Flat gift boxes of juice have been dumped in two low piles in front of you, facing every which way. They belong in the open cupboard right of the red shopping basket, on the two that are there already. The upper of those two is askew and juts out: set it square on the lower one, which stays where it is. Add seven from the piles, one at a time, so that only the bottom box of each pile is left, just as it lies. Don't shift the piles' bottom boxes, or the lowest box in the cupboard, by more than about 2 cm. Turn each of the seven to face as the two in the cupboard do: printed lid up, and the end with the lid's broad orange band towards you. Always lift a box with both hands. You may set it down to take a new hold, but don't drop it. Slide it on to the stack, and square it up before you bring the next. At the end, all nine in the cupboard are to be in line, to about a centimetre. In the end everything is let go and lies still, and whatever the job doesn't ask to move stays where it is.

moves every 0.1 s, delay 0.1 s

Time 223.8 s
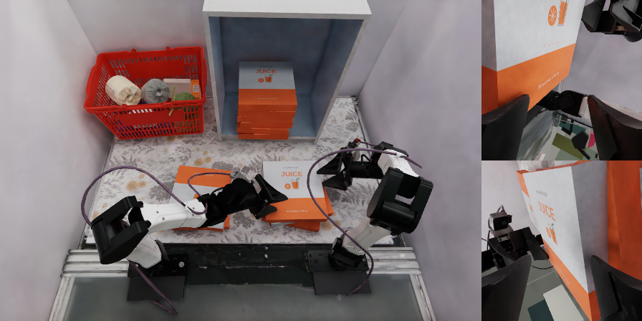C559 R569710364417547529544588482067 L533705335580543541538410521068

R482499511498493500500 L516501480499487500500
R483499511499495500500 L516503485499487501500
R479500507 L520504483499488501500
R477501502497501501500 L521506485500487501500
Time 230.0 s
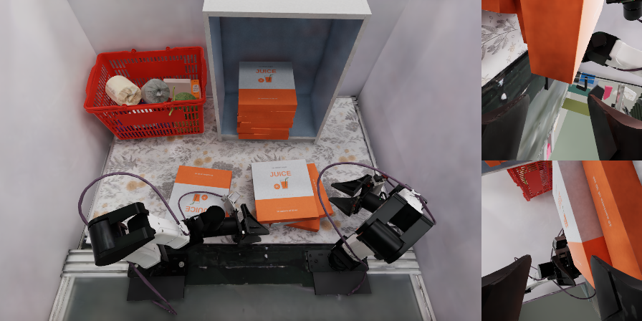C559 R577706348431527567509595471067 L518720315593533518532406509068

R496513490495499503500 L499498500501512498500
R496513490495499503500 L501494501502512497500
R496513490495499503500 L501495502502511497500
R495512490495499504500 L500495501502510497500
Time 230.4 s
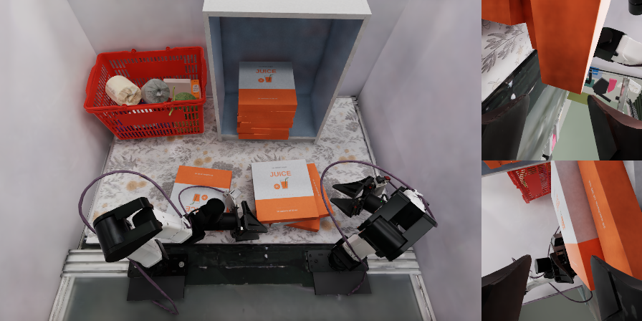C559 R579708348432527568510596473067 L518721317594533511533406507068

R493511490494499504500 L500495499502508497500
R491510490494498504500 L499495496501507498500
R491509490494498504500 L499495496501505498500
R491509491494498504500 L500495498501504498500
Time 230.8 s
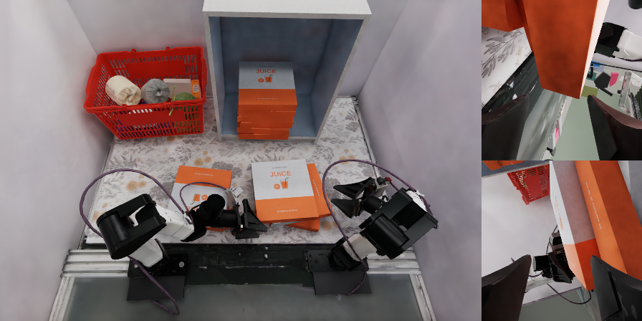C559 R579708348433526569511596474067 L518721318594533506533406504068

R491509491493498504500 L500495499501503498500
R493507492494498504500 L500496499501502498500
R496505495496499503500 L500497499
R498502498 L500498499
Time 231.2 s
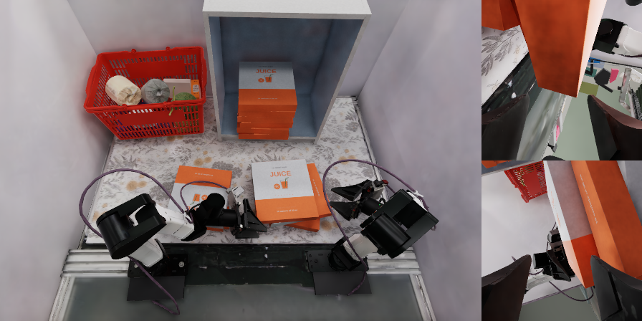C559 R577710346431527567508595469067 L518720317595532504532405503068

L500498500
L500498501
L500498501
hold
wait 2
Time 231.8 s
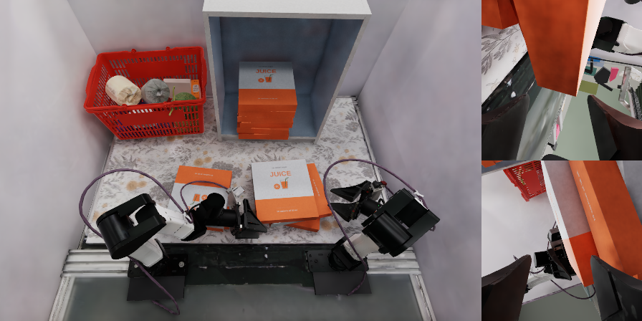C559 R577711346430527566507595469067 L518720317595531504531405503068

hold
hold
hold
hold
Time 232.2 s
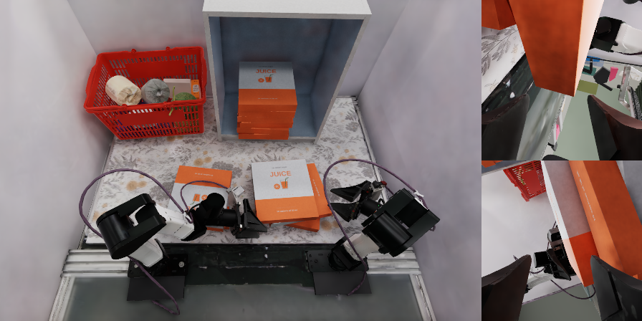C559 R577711346430527566507595469067 L518720317595531504531405502068

R502499501 L502500511500500500517
R503498502501499499500 L504500521500499500517
R503498502 L504500521500500500512
R503498503 L505502519
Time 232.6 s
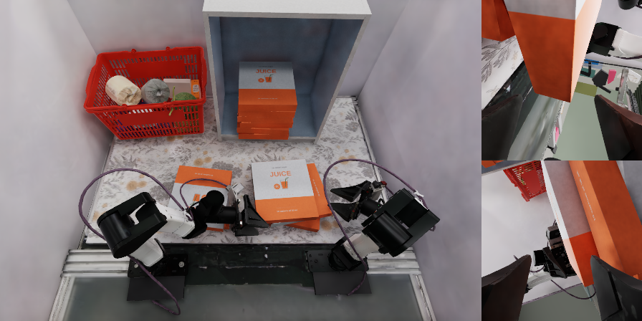C559 R577711346430527566507595468067 L518719321595530506530405502084

R504498503 L504504514499503501500
R504498503 L504505514498503502500
R504498503 L503506509498502502500
R504499503 L502507506497502503500
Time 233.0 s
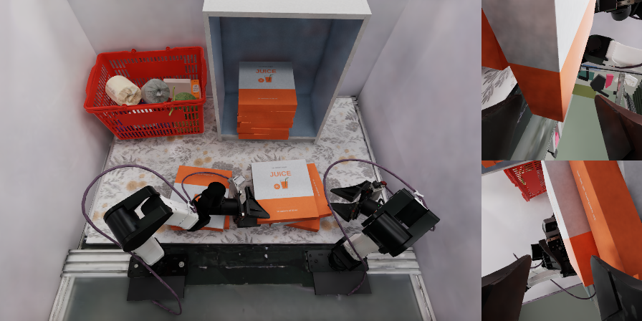C559 R577711346430527566507595468067 L520718328596528507528404501085

R503499502 L501508504497502503500
R502500501 L501508506497502503500
L501508507497502503500
R499501499499500500500 L502509507497502503500
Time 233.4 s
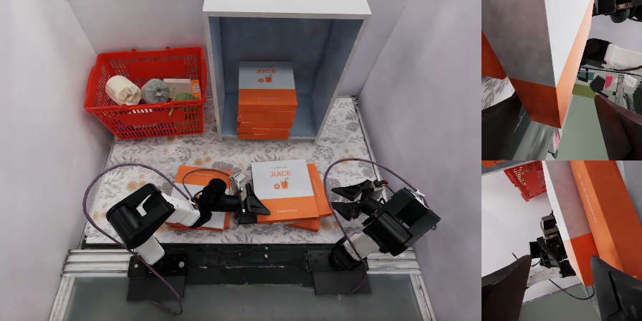C559 R578710346430527566508595469067 L520717330596528507528404500085

L502509507496502503500
L501509504496502503500
L500508501496502504500
L500508498497502503500
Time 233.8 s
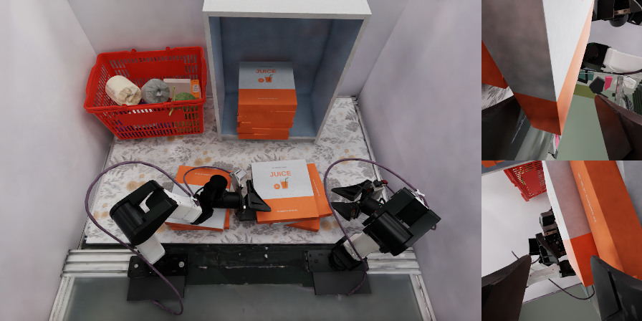C559 R578710346430527566508595469067 L521718333596528507528404501085

L500508498497502503500
L500507498497502503500
L500507498497501503500
L500507498497501503500
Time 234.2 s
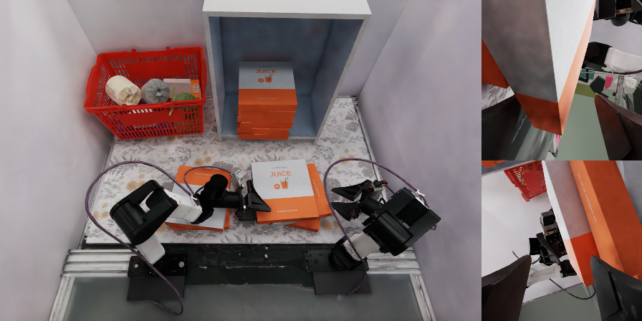C559 R578710346430528566507594468067 L521718333596529506529404501085

L500506498498501502500
L500504499
hold
hold
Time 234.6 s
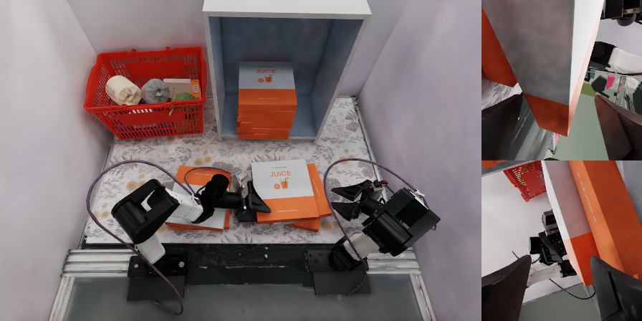C559 R578710346430528566508594468067 L521720332595531504531405503085

hold
hold
hold
L500499500500499500460
L500499500500499500460
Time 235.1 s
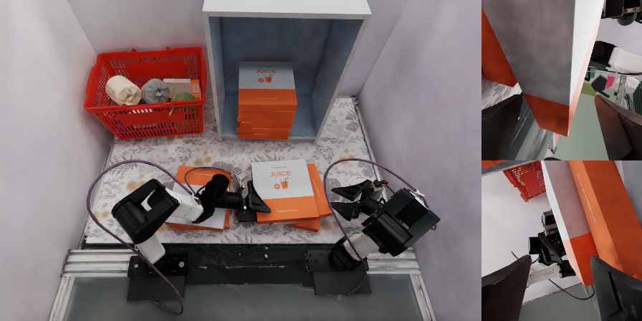C559 R578710346431528566508595468067 L521720332595531504531405503074

L500499500500499500460
L500499500500500500460
L500499500500499500460
L500499501500499499460
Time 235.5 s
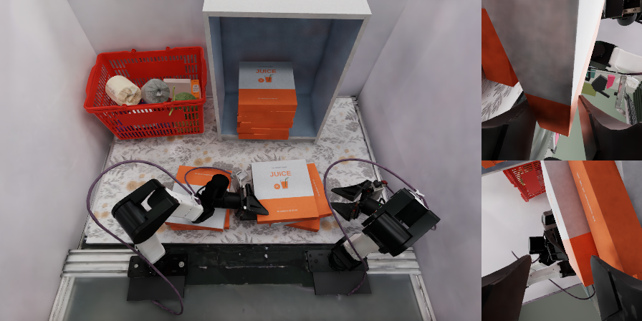C559 R578711346430528566508594468067 L521720332595531504531405503045

L500499501500499500460
L502486504496498493490
L503475507492497487490
L503475507492497487490
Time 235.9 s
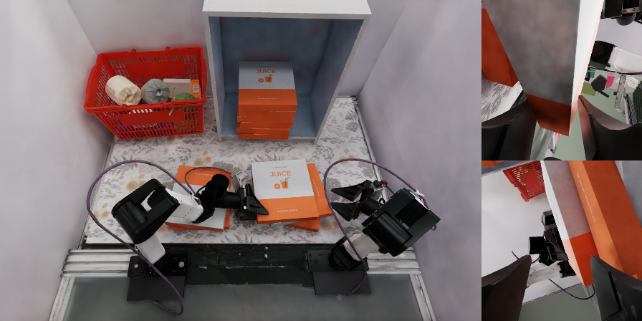C559 R578711346430528566508594468067 L521718332596528503528404504042

L504477513489497486460
L504482516486497487462
L504484518486498487463
L505487519487498489464
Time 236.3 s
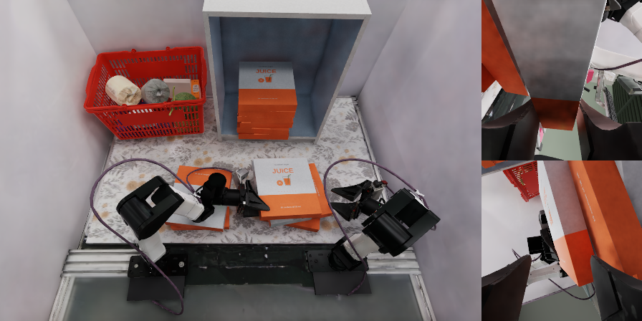C559 R578711346430528566508594468067 L522712335599516501515402511037

L505491518488498491464
L505495516489498493490
L504498514490499494490
L503500513490499495490
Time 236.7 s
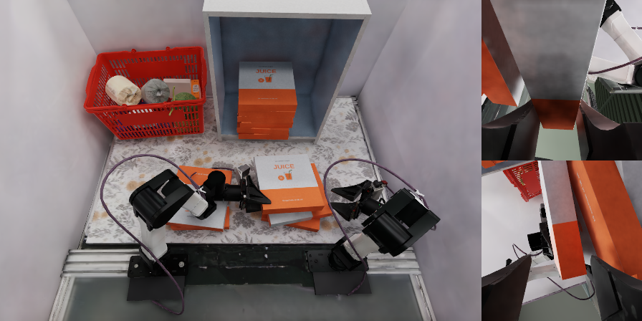C559 R578711346430528566508594468067 L524711339600508502508402518036

L503501513490499495490
L503501512490499496490
L502501509492500497490
L501501507493500499490
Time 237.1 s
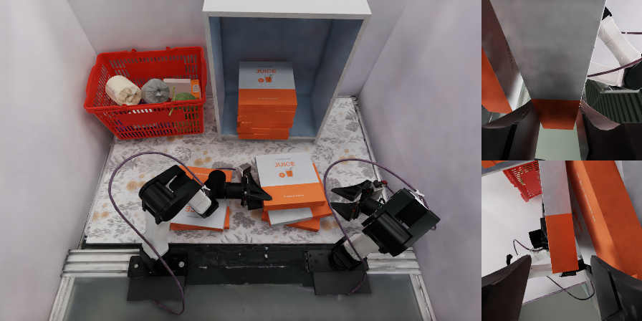C559 R578711346430528566508594468067 L525711341600504501504403522036

L500502504494500500490
L500502503495500500490
L500503503495499500490
L500503503495499500490
